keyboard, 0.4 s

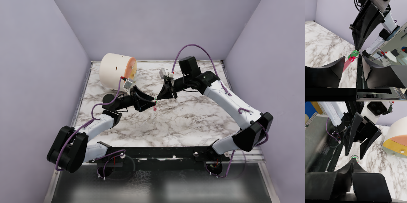R 30 558 342, -92 32 -22, -22 2 97, 2. L -5 586 340, 95 -21 23, 8 -55 -83, 56. Camera 852, 0 87 49, 100 0 0

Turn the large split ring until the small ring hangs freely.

R> x2 L> d3 r1 w2 x11
